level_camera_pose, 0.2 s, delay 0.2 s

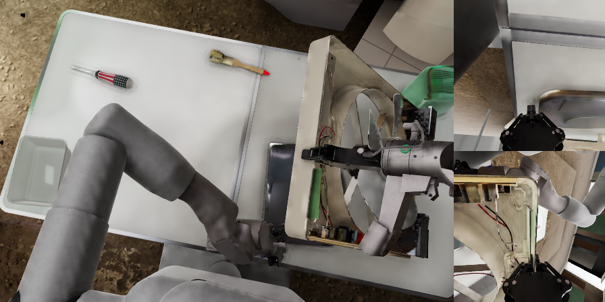R 142 654 130, -71 68 20, -67 -73 11, 3. L 143 1008 -45, 41 90 -11, 9 8 99, 0. Camera 1019, 0 98 21, 100 0 0
R536663282429568520433427511003 L536752239541590489509508599000

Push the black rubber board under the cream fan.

R536663282429568520433427511000 L536752243541591489509508599000
